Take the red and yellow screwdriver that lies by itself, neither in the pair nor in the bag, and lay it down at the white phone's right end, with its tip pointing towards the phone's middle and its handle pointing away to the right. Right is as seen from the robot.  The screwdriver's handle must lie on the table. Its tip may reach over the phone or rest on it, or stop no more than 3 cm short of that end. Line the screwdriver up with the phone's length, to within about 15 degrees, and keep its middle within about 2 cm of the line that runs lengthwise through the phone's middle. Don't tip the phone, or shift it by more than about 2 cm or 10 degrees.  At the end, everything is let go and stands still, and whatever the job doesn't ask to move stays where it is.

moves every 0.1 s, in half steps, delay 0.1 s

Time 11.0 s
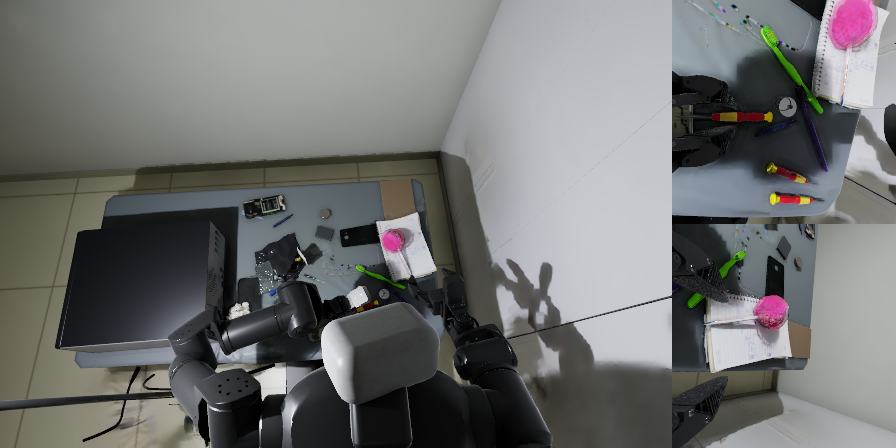C568 R562792331484558580598500520092e589739197 L512816304549585520538500408023e411733263

hold
hold
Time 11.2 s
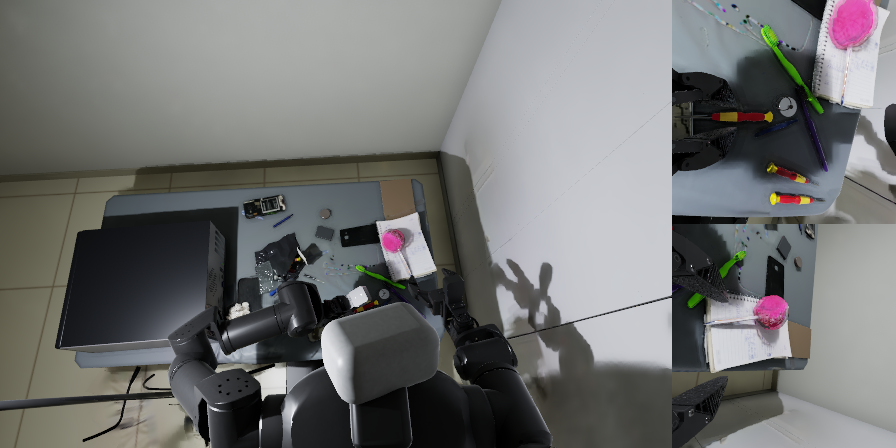C568 R562792331484558580598500520092e589739197 L512816304549585520538500408026e411733263

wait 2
L500488500
L500476500
L494452501
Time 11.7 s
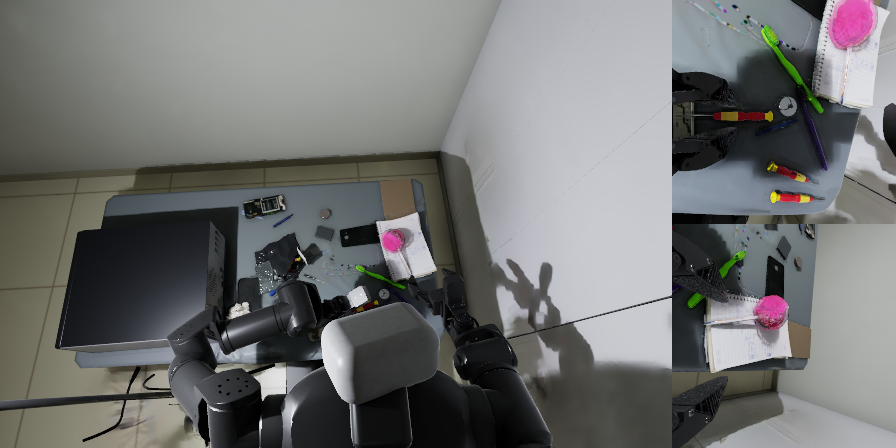C568 R562792331484558580598500520092e589739197 L512815303549585520538500408026e410732263

L488432500
L478422498
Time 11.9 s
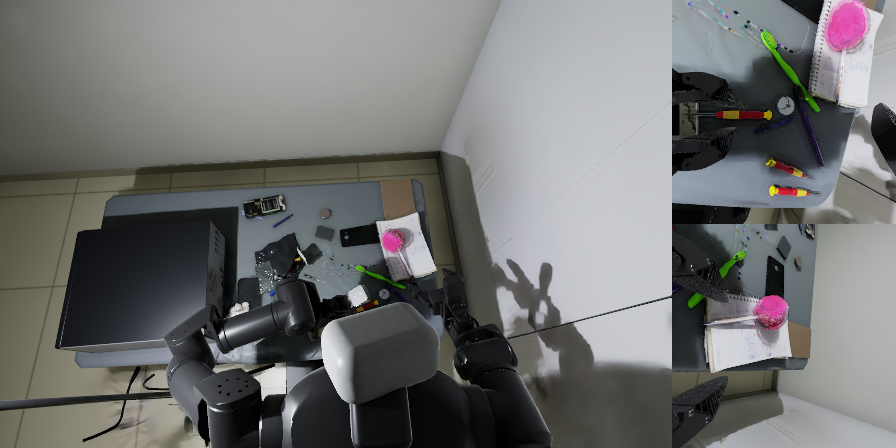C568 R562792331484558580598500520092e589739197 L511810302548585519538499408026e409731263

L470422496
L468440496
